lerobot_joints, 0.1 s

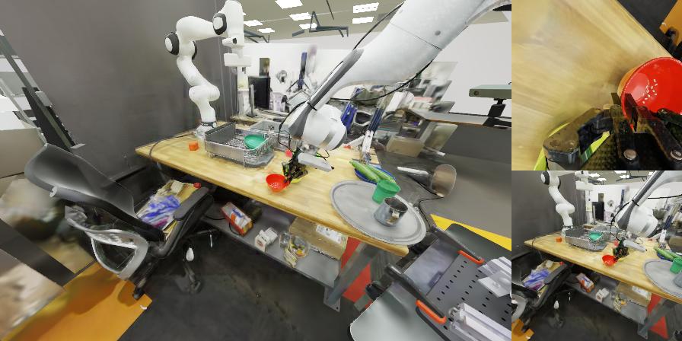R joints 11 44 -1 -109 49 158 -14, 632 127 49, 13 32 -94, 35 87 35, 8. Camera 200 522 468, 75 -39 -54, -45 -89 2
{"j1.pos": 11.1, "j2.pos": 44.1, "j3.pos": -1.0, "j4.pos": -108.8, "j5.pos": 49.0, "j6.pos": 157.5, "j7.pos": -13.9, "grip.pos": 10}

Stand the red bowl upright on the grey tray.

{"j1.pos": 11.9, "j2.pos": 41.7, "j3.pos": -2.4, "j4.pos": -110.3, "j5.pos": 47.5, "j6.pos": 155.7, "j7.pos": -12.4, "grip.pos": 0}
